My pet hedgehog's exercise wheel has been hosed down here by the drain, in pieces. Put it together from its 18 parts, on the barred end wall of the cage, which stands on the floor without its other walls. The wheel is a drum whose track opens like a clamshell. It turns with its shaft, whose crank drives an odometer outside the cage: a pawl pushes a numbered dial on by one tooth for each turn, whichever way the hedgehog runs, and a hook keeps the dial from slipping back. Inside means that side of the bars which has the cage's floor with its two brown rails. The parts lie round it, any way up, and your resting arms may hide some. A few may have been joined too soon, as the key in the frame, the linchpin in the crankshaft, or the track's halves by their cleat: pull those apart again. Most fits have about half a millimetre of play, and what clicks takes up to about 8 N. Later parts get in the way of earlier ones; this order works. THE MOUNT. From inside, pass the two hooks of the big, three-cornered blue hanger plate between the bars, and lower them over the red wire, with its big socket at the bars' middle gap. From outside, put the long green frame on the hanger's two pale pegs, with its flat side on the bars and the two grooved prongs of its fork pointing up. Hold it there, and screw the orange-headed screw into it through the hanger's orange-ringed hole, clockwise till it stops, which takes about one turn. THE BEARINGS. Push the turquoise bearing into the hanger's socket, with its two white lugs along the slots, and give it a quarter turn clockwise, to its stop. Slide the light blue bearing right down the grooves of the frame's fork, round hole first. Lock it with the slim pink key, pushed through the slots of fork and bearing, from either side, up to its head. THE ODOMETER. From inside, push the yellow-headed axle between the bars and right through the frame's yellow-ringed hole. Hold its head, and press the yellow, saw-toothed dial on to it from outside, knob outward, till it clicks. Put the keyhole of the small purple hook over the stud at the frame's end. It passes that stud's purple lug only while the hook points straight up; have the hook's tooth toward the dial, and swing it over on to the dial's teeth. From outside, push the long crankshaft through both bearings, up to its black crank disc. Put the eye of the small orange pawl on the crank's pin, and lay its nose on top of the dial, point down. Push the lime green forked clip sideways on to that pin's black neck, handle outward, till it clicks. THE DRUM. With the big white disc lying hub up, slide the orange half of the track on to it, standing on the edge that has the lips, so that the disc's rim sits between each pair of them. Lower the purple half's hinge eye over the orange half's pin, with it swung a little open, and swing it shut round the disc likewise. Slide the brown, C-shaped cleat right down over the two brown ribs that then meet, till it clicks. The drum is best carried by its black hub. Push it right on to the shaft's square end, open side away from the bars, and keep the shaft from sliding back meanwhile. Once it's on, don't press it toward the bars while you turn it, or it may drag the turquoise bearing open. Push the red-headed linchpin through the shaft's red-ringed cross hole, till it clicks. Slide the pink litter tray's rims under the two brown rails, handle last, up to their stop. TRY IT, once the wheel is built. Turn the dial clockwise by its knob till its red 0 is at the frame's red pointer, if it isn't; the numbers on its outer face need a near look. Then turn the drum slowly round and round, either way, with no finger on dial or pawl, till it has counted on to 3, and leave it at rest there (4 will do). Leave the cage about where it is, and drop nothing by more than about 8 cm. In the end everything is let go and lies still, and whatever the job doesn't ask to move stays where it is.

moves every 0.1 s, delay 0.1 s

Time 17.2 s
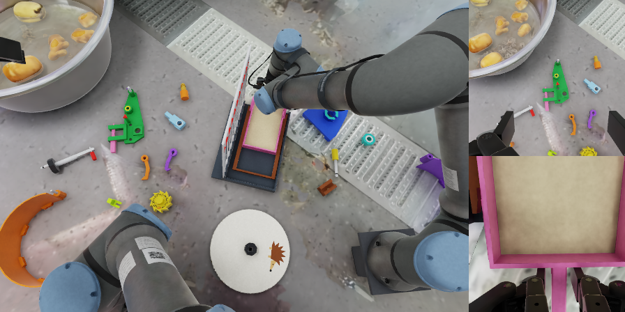C569 R545739399499600501403499523026 L408599329496586550600501506087

R497501488
R496501483
R497500489
R497500489
R497500488
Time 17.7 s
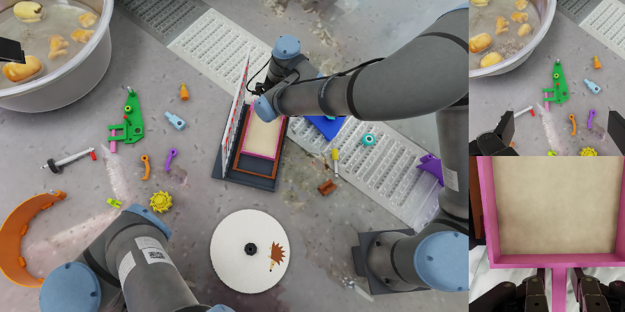C569 R544739394499600501403499523026 L408599329496586550600501506087

R497500484
R498500489
R498500490
R497500491
R497500489
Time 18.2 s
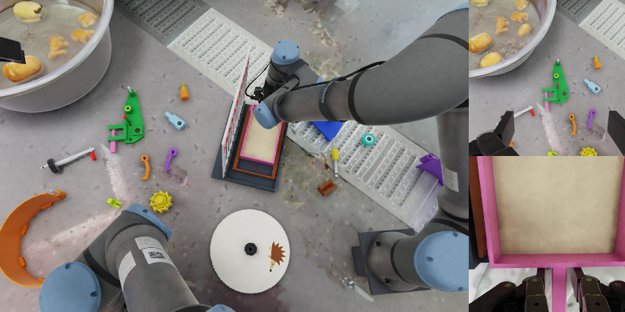C569 R543739389499600501403499523026 L408599329496586550600501506087

R497501490
R498501491
R498501492
R499500493
R499500493
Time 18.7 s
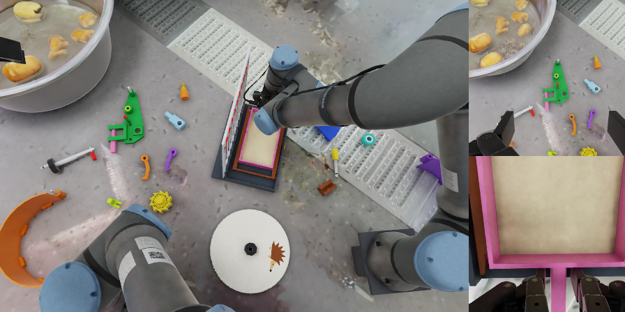C569 R542739385499600501403499523026 L408599329496586550600501506087

R499500494
R499500494
R499500495
R499500495
R499501496
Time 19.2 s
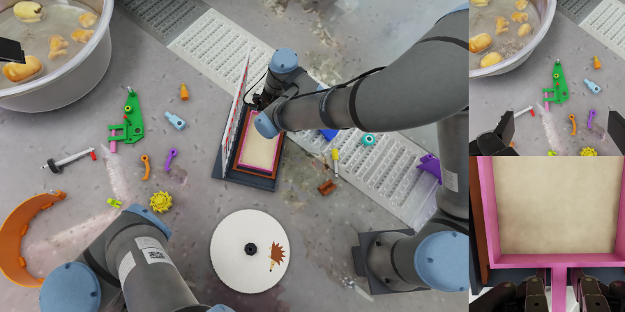C569 R541739382499600501403499523026 L408599329496586550600501506087

R499501496
R499500497
R500500497
R500500497
R500501497
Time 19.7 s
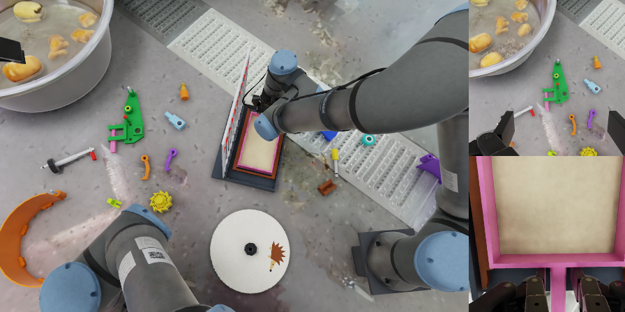C569 R541739381499600501403499523026 L408599329496586550600501506087

R499500497
hold
R500500498
R500501498
R500501497
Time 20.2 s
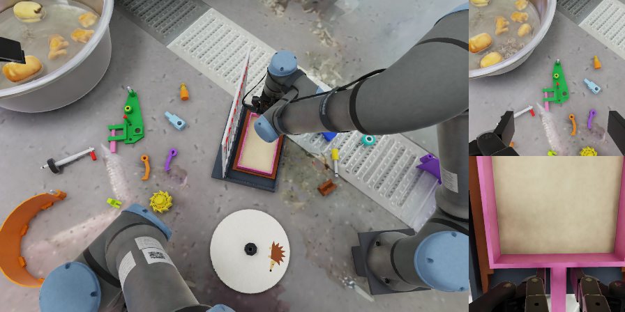C569 R541739380499600501403499523026 L408599329496586550600501506087

R500500498
R500500498
R500500498
R500501497
R500500498
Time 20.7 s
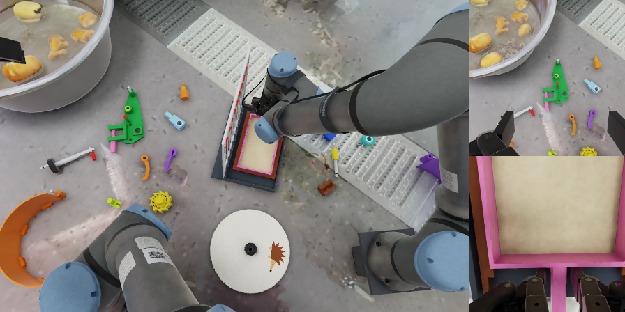C569 R540739379499600501403499523026 L408599329496586550600501506087

hold
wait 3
R507483509503504498500
R521449525511512495500
R528433531514516494500
R520454521510511497500
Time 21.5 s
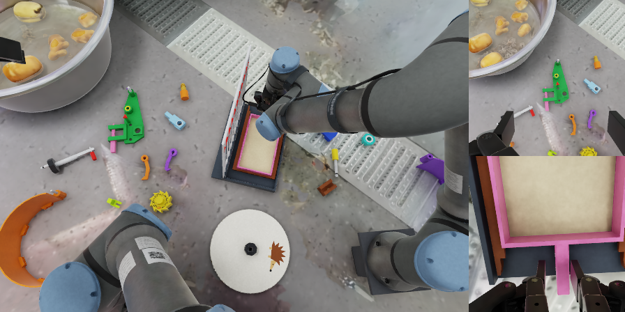C569 R546725385505599511406500534026 L408599329496586550600501506087

R507486507503504499500
hold
hold
hold
R504502499500501499500
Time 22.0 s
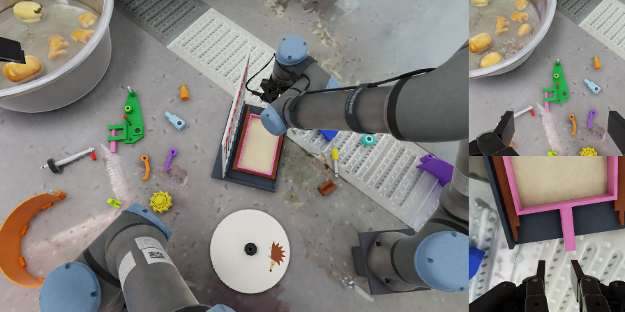C569 R548722387506599514407500537026 L408599329496586550600501506087

R514506495500504494500
R530512490499508487500
R546515484499511480500
R560515480501513474500
R570510478503514470500
R576503479507513466500
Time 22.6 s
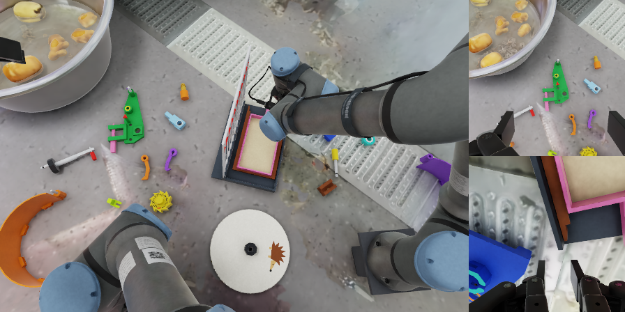C569 R568727381538592512419527552026 L408599329496586550600501506087

R578492481509511463500
R575481485513506461500
R568471491515502462500
R557465498517496464500
R544462505517491468500
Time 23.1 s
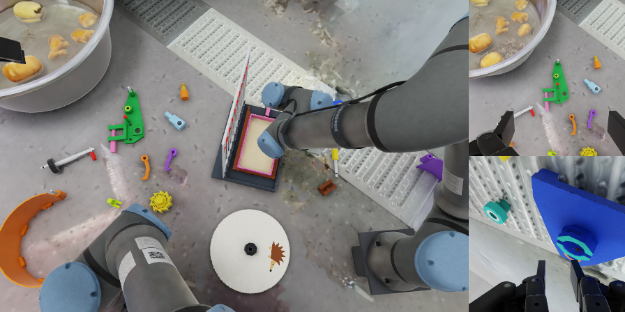C569 R600718375582552522448553567026 L408599329496586550600501506087

R530462510516486471500
R518465514514483476500
R507470515512481480500
R500477515509482485500
R496484513507484489500
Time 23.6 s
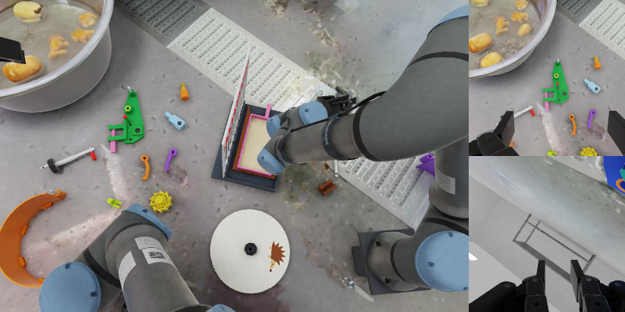C569 R608703381585513551451556567026 L408599329496586550600501506087

R495490510504487493500
R496495506502491496500
R498498502500496498500
hold
hold
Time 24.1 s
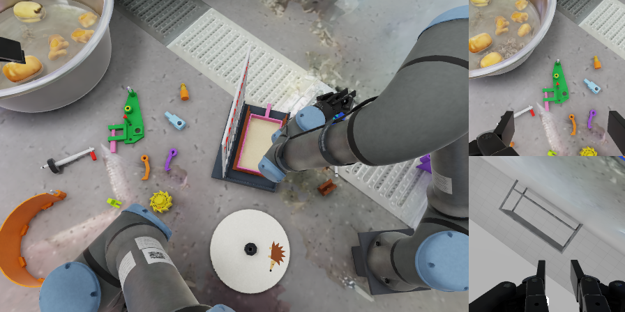C569 R607701384579505561447558562026 L408599329496586550600501506087

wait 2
R500499501
R500496505502498500500
R500492511503495499500
R500488518504491498500
R499487523503488498500
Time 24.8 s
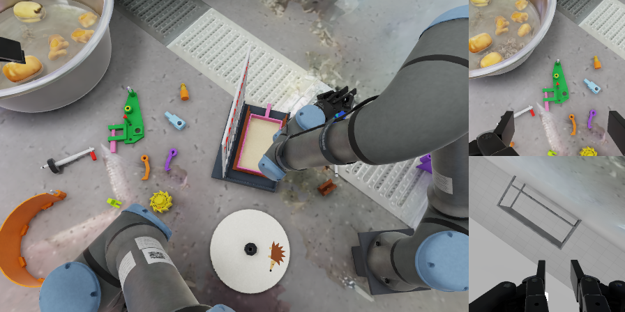C569 R607699387575502566445557561026 L408599329496586550600501506087

R498487527503485499500
R496490529502483501500
R494494530500482502500
R492501528497481505500
R491509525493481508500
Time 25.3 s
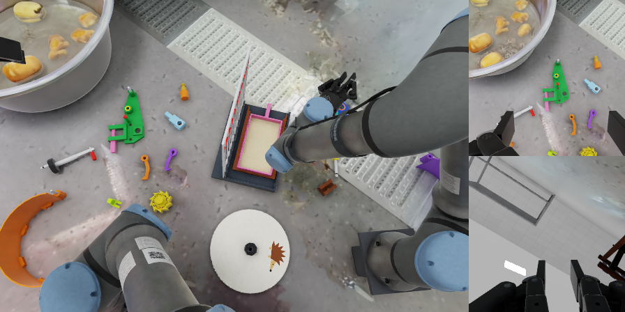C569 R604695399556502583430555546026 L408599329496586550600501506087

R491517520490481511500
R491524513487483514500
R492531505483485517500
R494536495480488519500
R496538485478492520500
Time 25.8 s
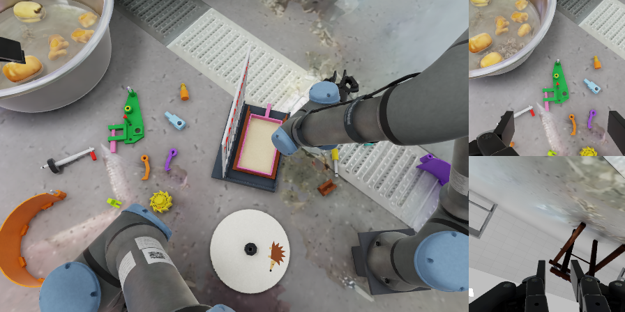C569 R601706404529531590411544514026 L408599329496586550600501506087

R498538476476496521500
R499536468475500521500
R501533463475503520500
R501527459476505519500
R502521459478507517500
